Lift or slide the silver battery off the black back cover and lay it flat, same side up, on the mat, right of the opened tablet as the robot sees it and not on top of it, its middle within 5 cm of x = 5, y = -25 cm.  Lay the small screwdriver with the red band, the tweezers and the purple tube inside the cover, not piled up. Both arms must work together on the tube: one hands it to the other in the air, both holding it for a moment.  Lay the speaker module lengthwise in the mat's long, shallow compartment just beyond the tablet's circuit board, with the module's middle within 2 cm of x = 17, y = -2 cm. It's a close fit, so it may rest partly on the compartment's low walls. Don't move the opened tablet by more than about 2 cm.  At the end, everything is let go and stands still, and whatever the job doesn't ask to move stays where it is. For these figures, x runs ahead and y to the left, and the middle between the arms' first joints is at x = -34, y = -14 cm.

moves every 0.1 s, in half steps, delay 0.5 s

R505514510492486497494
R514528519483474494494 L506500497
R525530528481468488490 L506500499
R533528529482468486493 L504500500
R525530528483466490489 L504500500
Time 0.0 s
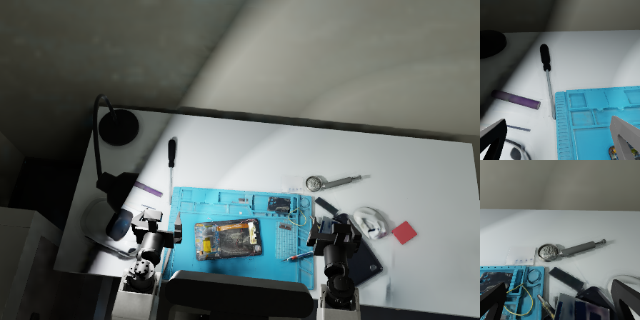C565 R567791339507533594600500492089e550782181 L450798347512540591599501487089e436781189

R527532527481466490493 L504500498
R529532529481468488490 L502500500
R527530529481466488494
R527528529481466488490
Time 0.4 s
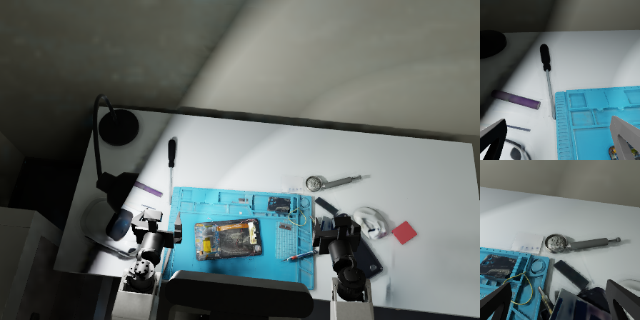C565 R568795342492543590599496511078e564783186 L450798347512540591599501487089e436781189

R531528531481466488494
R534528533481468488490
R536526535483468488493
R534526535483468488490
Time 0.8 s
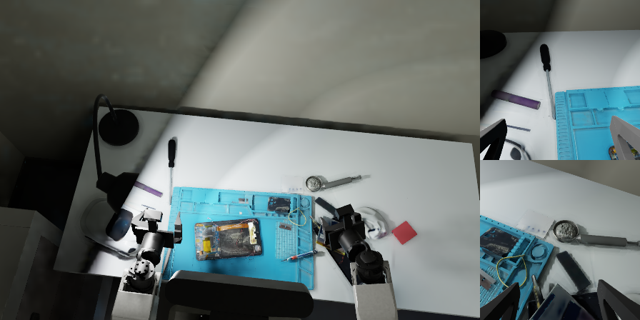C565 R571802346473555579593494536064e586781196 L450798347512540591599501487089e436781189

R532524535485470490494
R527510529493482491500
R519506528497492494495
R504514518498494496495
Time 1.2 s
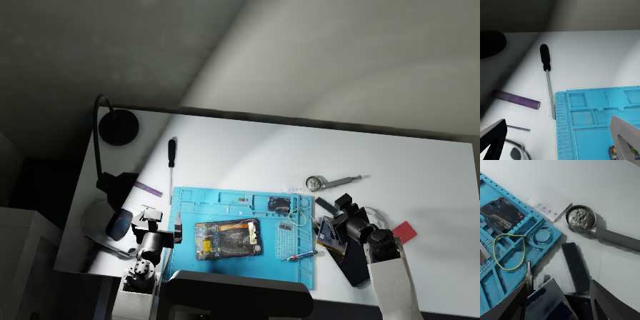C565 R573809350459568560580496560051e605775209 L450798347512540591599501487089e436781189

R497522512496494498500
R499516512498496498500
R501512514500496498500
R501508514500496498500
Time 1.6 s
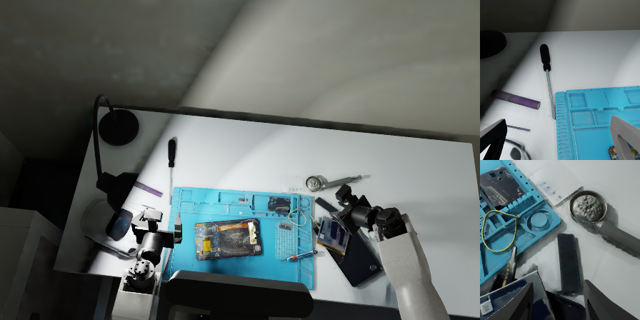C565 R577814355453576545568498573042e616769223 L450798347512540591599501487089e436781189

R499510514
R499512512498498498500
R499508508
R499500506
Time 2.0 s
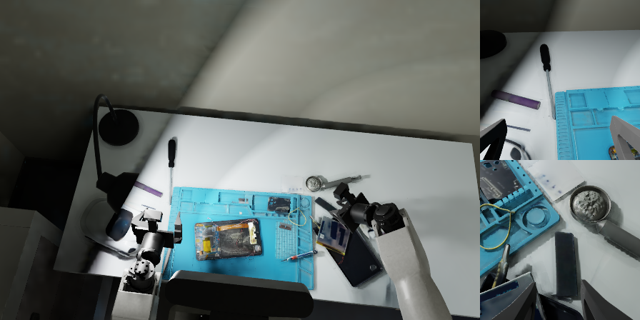C565 R576818357453578541565499576038e617768227 L450798347512540591599501487089e436781189

R500500504
hold
hold
hold
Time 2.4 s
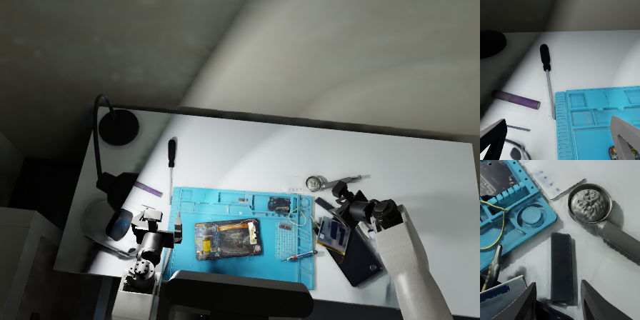C565 R576820358452579538563500578038e617768230 L450798347512540591599501487089e436781189

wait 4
R495516507500500500505
R491530513500502502505
R484534516
R477532514
R481522512
R489512511
R495508507
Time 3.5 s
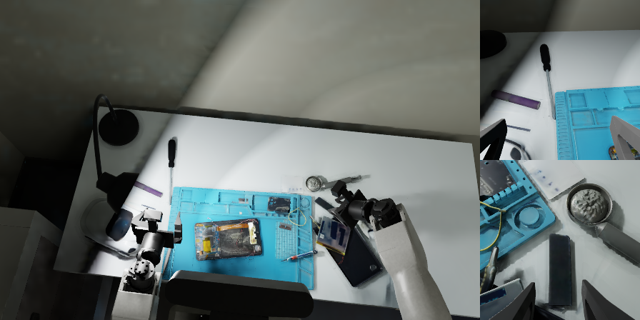C565 R576822359452579539563500578040e616769231 L450798347512540591599501487089e436781189

R498510504
R498508502500500498494
R498504500500500498494
R498504500500500500488
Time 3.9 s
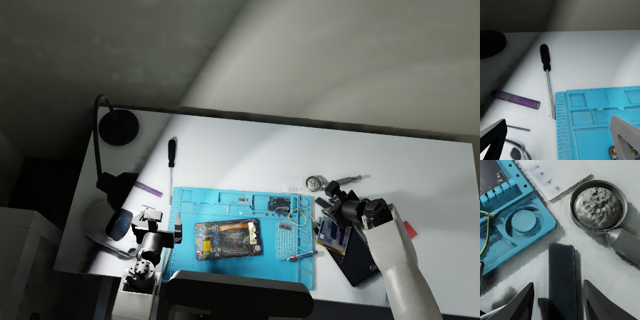C565 R572828361452579538563501578042e612771234 L450798347512540591599501487089e436781189

R500504498500500500488
R500504498500500500488
R500504500500500500488
R496466500500500500494
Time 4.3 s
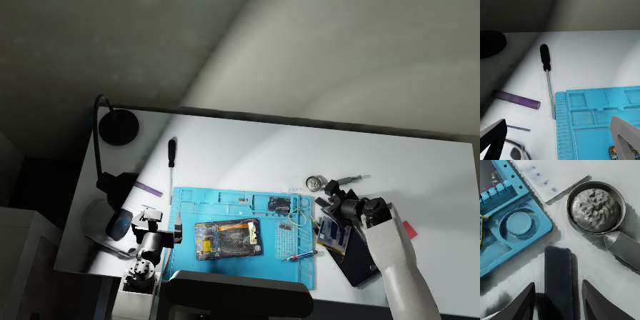C565 R572828362452579539563501578038e611772234 L450798347512540591599501487089e436781189

R490432499500500500494
R464418498502494500494
R448420501502490500504
R432454499500488500500
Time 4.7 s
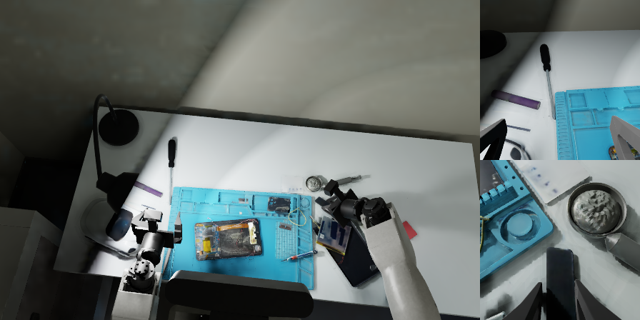C565 R572828362452579539563501578027e611772235 L450798347512540591599501487089e436781189

R423480498500484500500
R419492498500484502500
R450494501500492502500
R452492501500492502500
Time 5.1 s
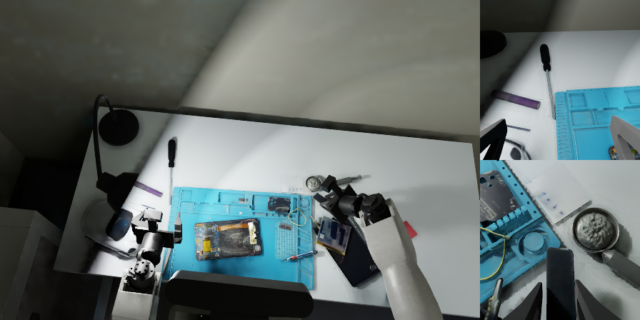C565 R568819363452579539562500578027e612771235 L450798347512540591599501487089e436781189

R439494498500488502500
R424490500500484502500
R448488501502490502500
R448488501502490502500
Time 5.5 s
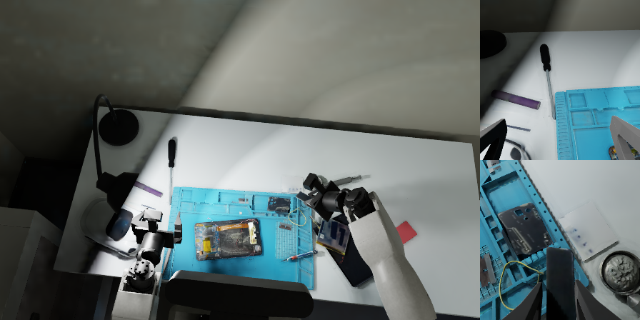C565 R554815362449579534555500584027e611771239 L450798347512540591599501487089e436781189

R440492500500488500500
R424494500500486502500
R448488503500492504500
R450490501500490502500
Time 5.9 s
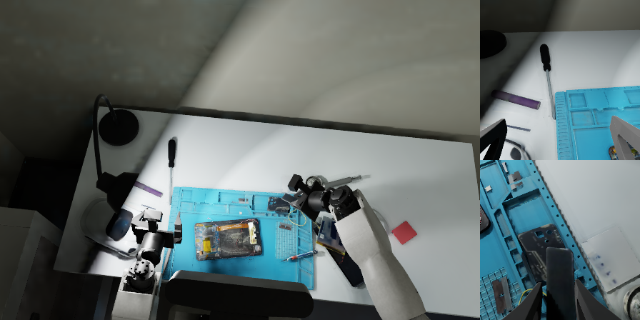C565 R543816361446579530548500588027e608773243 L450798347512540591599501487089e436781189

R439496498500488500500
R426494502500486500500
R446488502500490502500
R446488502500490502500
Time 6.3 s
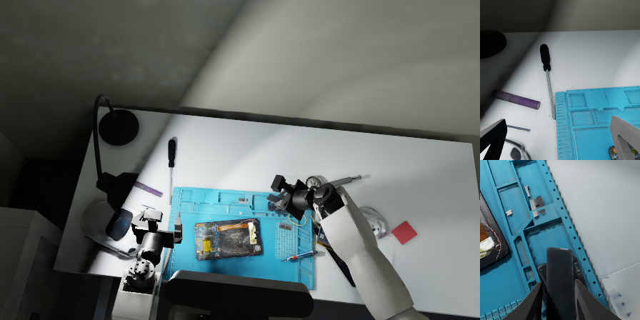C565 R531815361444579526542500591027e604774247 L450798347512540591599501487089e436781189

R440492502500488502500
R428494501500486502500
R446490502500490502500
R445490498500490502500
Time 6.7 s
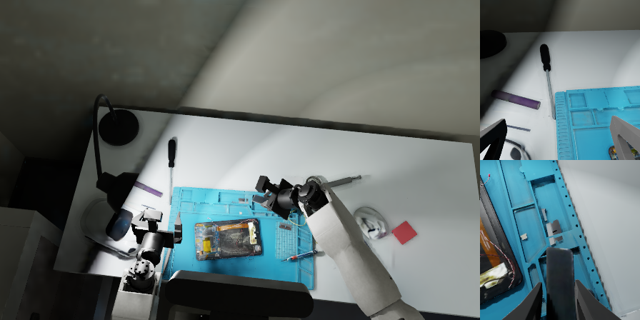C565 R520815361443579522535500594027e599775252 L450798347512540591599501487089e436781189

R438494498500488502500
R428492501500486502500
R446490502500490502500
R446490500500490502500
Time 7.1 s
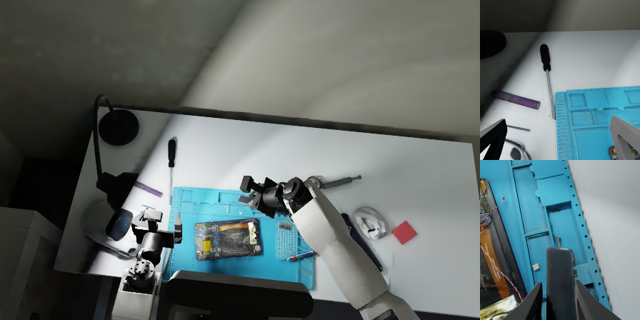C565 R509816361442579517528500596027e594776257 L450798347512540591599501487089e436781189

R442494500500488502500
R440496500500488500500
R446492500500490502500
R462504498500492502500e469506507
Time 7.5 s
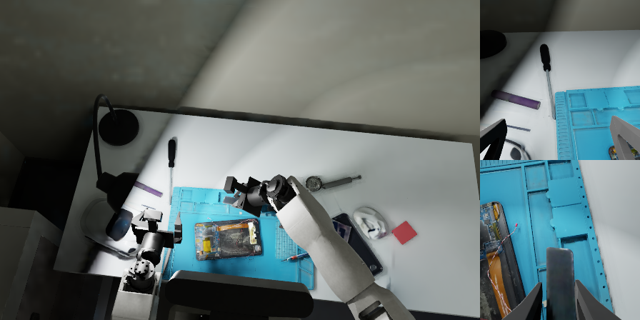C565 R498816360440579513521500598027e589777262 L450798347512540591599501487089e436781189

R478516500e476508500
R488522499
R489520495
R491518495498496500500
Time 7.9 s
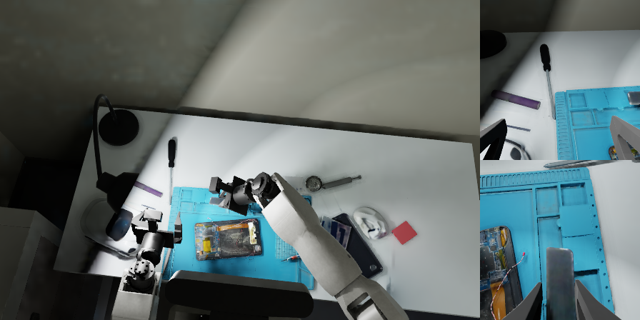C565 R488816360440579509515500599027e583777266 L450798347512540591599501487089e436781189

R489514495
R490510497
R490508497
R492508499
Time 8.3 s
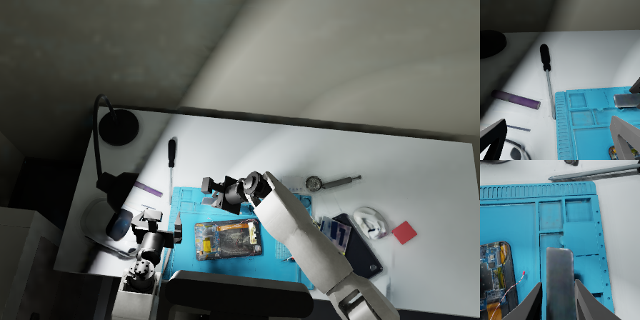C565 R483818361439579508512500599027e578778268 L450798347512540591599501487089e436781189

R494504497
R498500498
hold
hold
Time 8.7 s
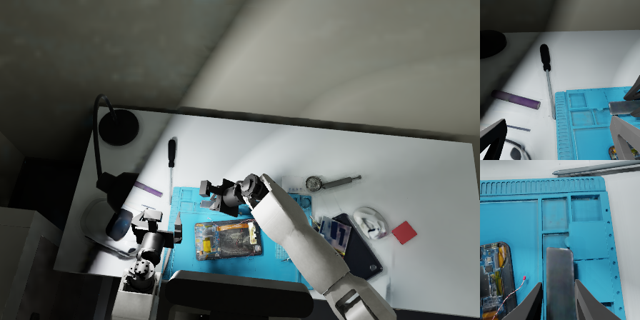C565 R482821360439579506511500599027e577778267 L450798347512540591599501487089e436781189

hold
R498498498
hold
R495506492
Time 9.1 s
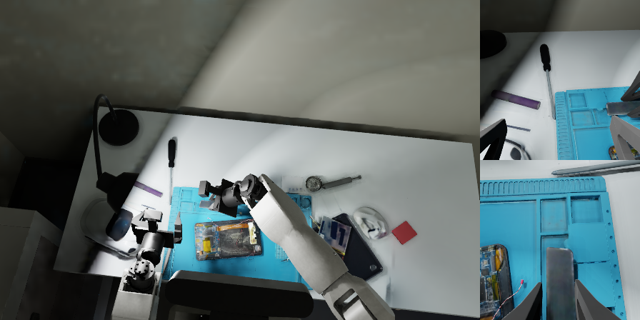C565 R481822360439579506511500599027e576778267 L450798347512540591599501487089e436781189

R491514489500504502500
R493518491
R495520488
R498510496500500500514
R500504500500500500511
R500500502500500500507
hold
R500490500
R500480502
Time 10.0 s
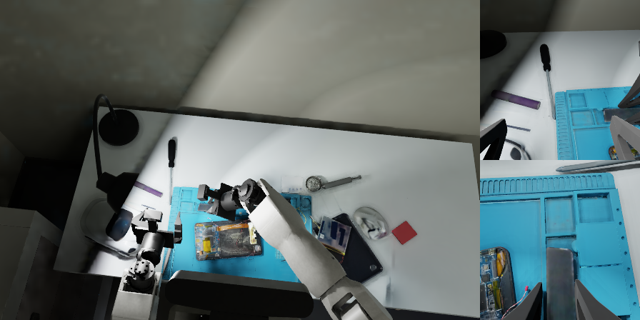C565 R480826358439579507512501599029e575780265 L450798347512540591599501487089e436781189

R520456496500498500500
R537434490
R563452483502496500500
R578484480502494500500
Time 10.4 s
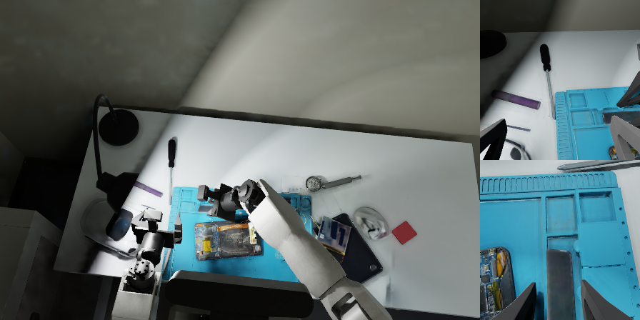C565 R480826358439579507512501599038e575780265 L450798347512540591599501487089e436781189

R578504474500494500500
R575510464498494500500
R573508462498492500500
R573504464498492500500
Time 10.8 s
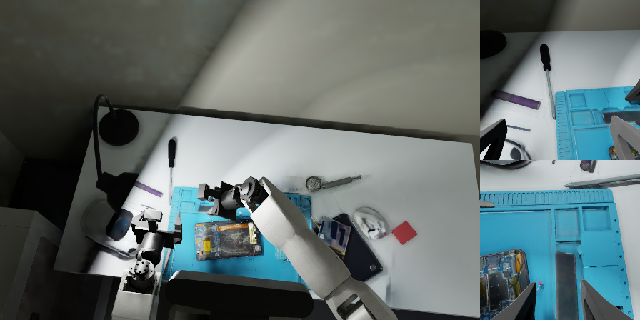C565 R482816356438578506510500600038e579779265 L450798347512540591599501487089e436781189

R577502470498494500500
R577504470498494500500
R575504466498492500500
R573506464498492500496
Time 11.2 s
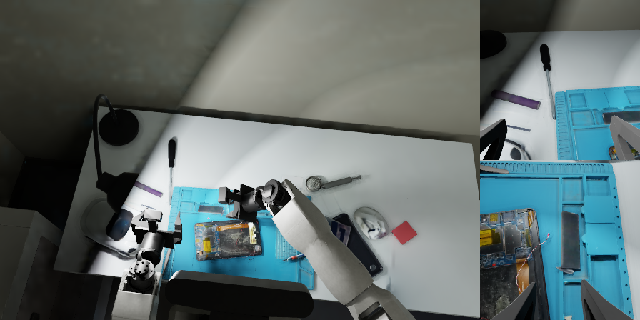C565 R496815352437578504505499600038e591776260 L450798347512540591599501487089e436781189

R575504466500492500500
R575504468500494500500
R575504466498494500500
R575504464498492500500
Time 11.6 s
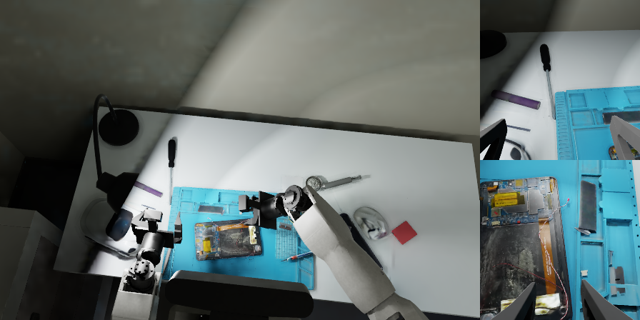C565 R509815346436577500500500600038e601773254 L450798347512540591599501487089e436781189

R573504464498492500500
R573502466498492500500
R575502466498492500500
R573502466498492500500
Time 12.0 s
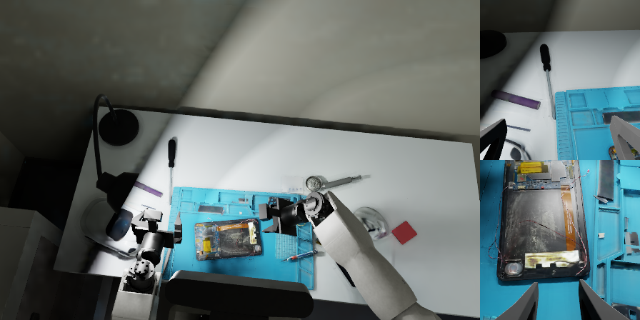C565 R523815341435576497495499600034e611769248 L450798347512540591599501487089e436781189

R571504467498494500500e535474464
R563504469498494500500e529478467
R551504471
R542504476498496500500
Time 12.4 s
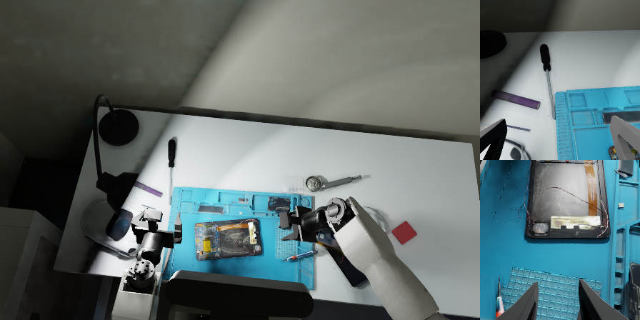C565 R536815335435575493488499599034e620764242 L450798347512540591599501487089e436781189

R532504483
R523508486500496500500
R514512484
R512512485
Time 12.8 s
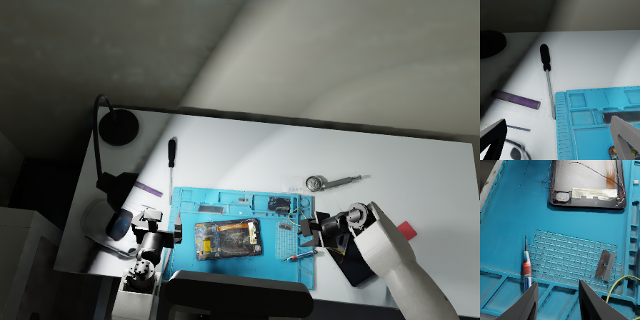C565 R549815330434575490484499599034e626759236 L450798347512540591599501487089e436781189

R514514484
R513512487498498500500
R513512489
R511510491
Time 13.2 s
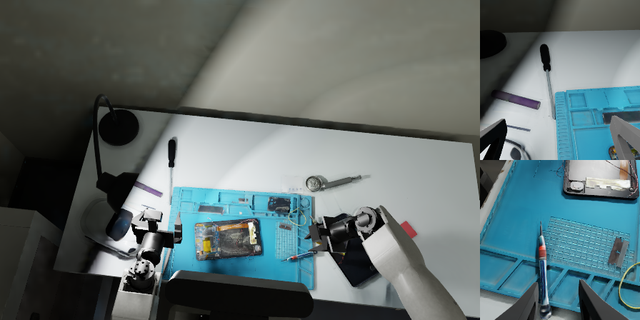C565 R554816327434575488481499598034e629756233 L450798347512540591599501487089e436781189

R509508491498498500500
R507504493
R506500497
hold
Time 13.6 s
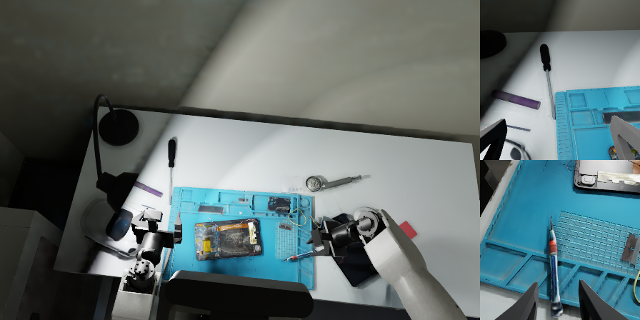C565 R555818324434574487479499598034e629756232 L450798347512540591599501487089e436781189

hold
hold
hold
hold
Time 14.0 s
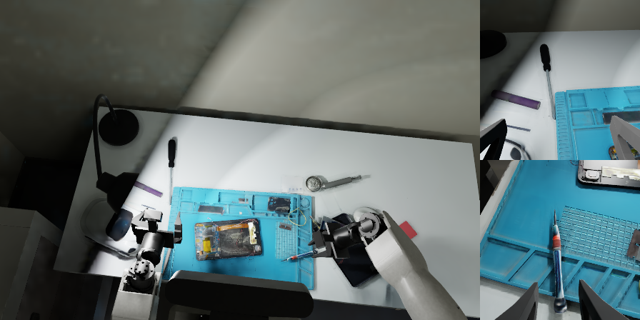C565 R556819323434574486479499598034e630756231 L450798347512540591599501487089e436781189

R490514497500496500500
R479528496500494500500
R473536495500492500500
R468532497500492500500
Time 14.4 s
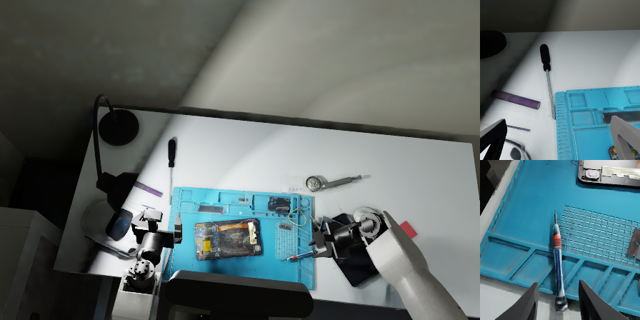C565 R557819323434574486479500598034e630756231 L450798347512540591599501487089e436781189

R476520500
R484512504
R492510503
R498510504
R498506504502500500494
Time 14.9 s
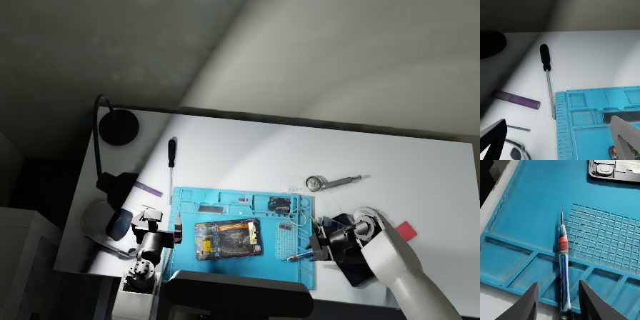C565 R554824321435574483475501597034e628758232 L450798347512540591599501487089e436781189

R496504502502500500494
R496502500500500500488
R496502502502500500488
R495502507502502502488
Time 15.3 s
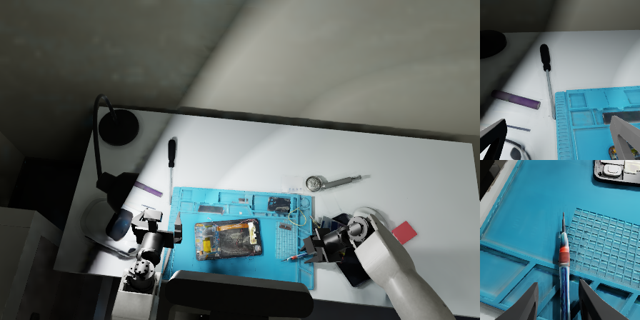C565 R552827321436574482474501596034e626760233 L450798347512540591599501487089e436781189

R495502511504502502490
R503468508504504500491
R509434511504504500494
R527428507502516500494
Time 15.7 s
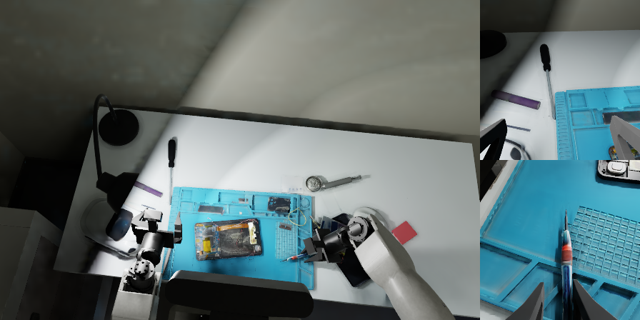C565 R552828320436574480472502596021e625760233 L450798347512540591599501487089e436781189

R547440505500530498495
R552474493498536496495
R544500475494534499504
R538508476494534501500
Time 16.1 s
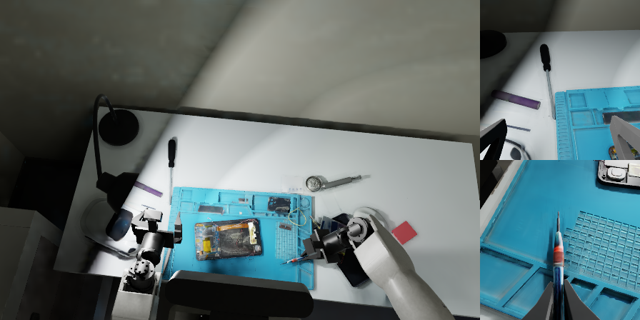C565 R551825320435574482473501596009e626759232 L450798347512540591599501487089e436781189

R536508482494536501500
R535504484496536500500
R541506486496536498500
R538508482494534499500
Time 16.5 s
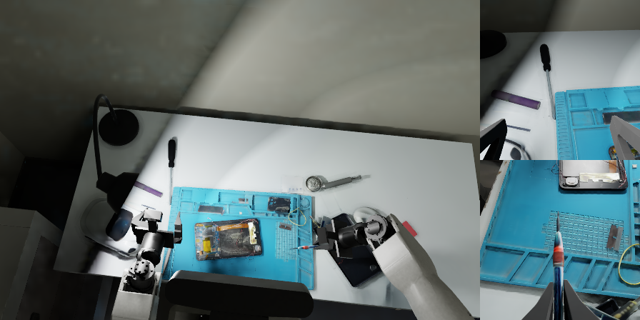C565 R559813324433574498495497600009e634751226 L450798347512540591599501487089e436781189

R534508482494534501500e498492446
R533506485496536500500e492496445
R533508485496538502500
R526510481494536503500
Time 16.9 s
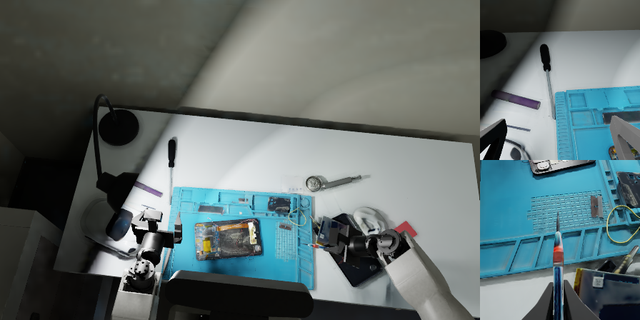C565 R567813324435574517523498597009e637747216 L450798347512540591599501487089e436781189

R526512481494536503500
R527508485496536504500
R529506487498536504500
R527508485496536502500
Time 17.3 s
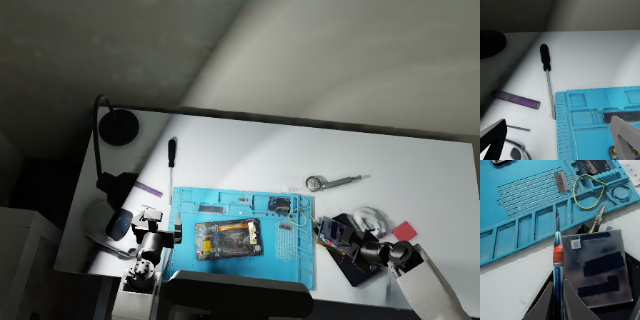C565 R576813325443575534548497588009e637744206 L450798347512540591599501487089e436781189

R525508485496536502500
R525506489498536504500
R527506491498536504500
R527514491498536504500
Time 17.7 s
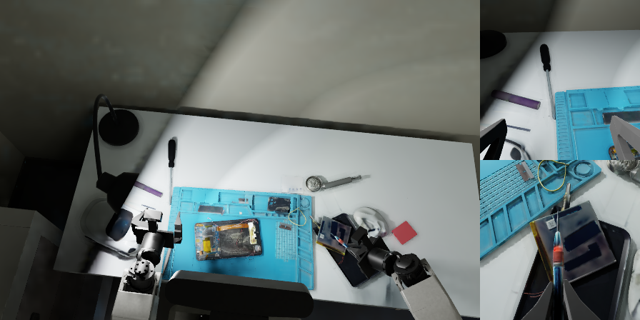C565 R584813325453574548570498572009e634745197 L450798347512540591599501487089e436781189

R525518493498538504500
R514526495498524504500
R497528494499510506500
R498526498
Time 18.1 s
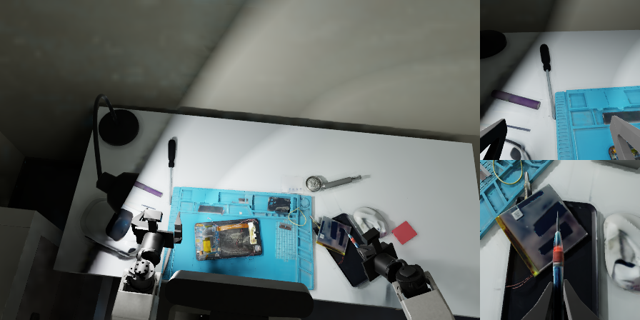C565 R592814324468575558586498551009e626751188 L450798347512540591599501487089e436781189

R504520502
R500514504500502502500
R498514502
R498514500500502502500e500500502
